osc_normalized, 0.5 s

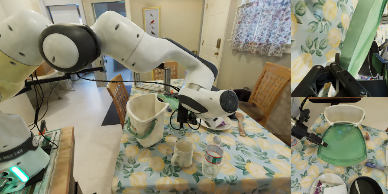R 754 -33 175, 23 76 -60, 42 48 77, 56. Camera 313 -523 577, 33 84 -43, 92 -40 -6

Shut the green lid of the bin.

[0.039, -0.003, 0.325, 0.087, -0.518, 0.251, -0.34]
